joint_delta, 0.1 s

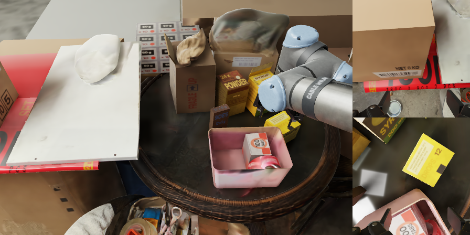R joints -62 -117 -86 -66 89 55, 641 -287 147, 1 -1 -100, -46 -89 0, 87. L joints -44 -52 -110 -85 71 41, 371 546 452, 49 4 -87, 2 -100 -3, 88. Camera -4 7 848, 69 2 -73, 1 -100 -2

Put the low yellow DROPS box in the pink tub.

R449453567473504683499
